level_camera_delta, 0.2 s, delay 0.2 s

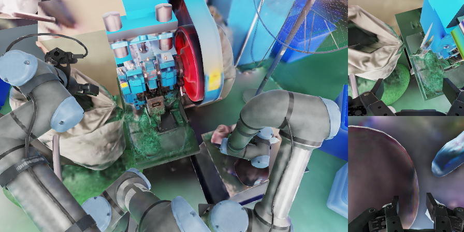R 423 1181 470, 0 100 0, -33 0 94, 44. L -326 590 473, 3 88 48, 100 -3 -1, 88. Camera 1053, 0 84 54, 100 0 0

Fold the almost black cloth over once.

R500505500500500500499
